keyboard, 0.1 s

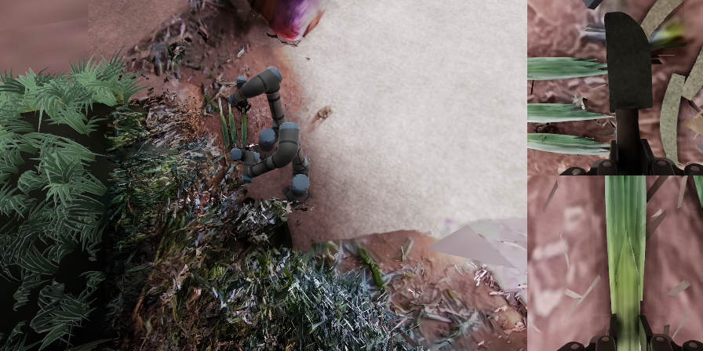R -168 1963 1392, 1 94 -34, -100 0 -3, 23. L -215 1877 977, -11 86 50, -3 50 -86, 22. Camera 1993, 0 92 39, 100 0 0

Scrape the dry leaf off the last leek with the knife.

R> x23 L> x22
